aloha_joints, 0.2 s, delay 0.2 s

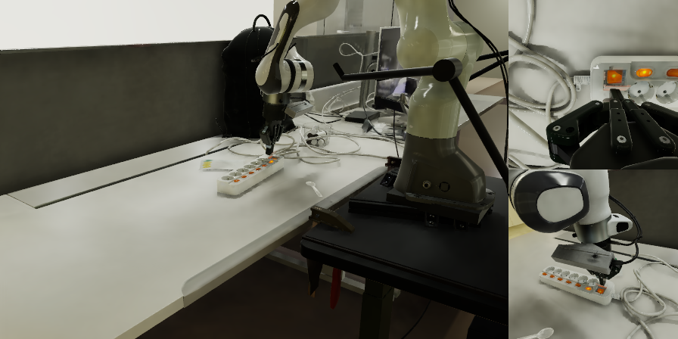R joints -10 29 0 -132 12 167 -29, 537 -104 59, 12 2 -99, -12 99 0, 0. Camera -297 1060 465, 58 -75 -31, -79 -61 0
[-0.175, 0.509, -0.002, -2.298, 0.213, 2.918, -0.511, 0.00]

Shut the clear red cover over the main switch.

[-0.216, 0.486, 0.032, -2.370, 0.219, 2.984, -0.540, 0.00]
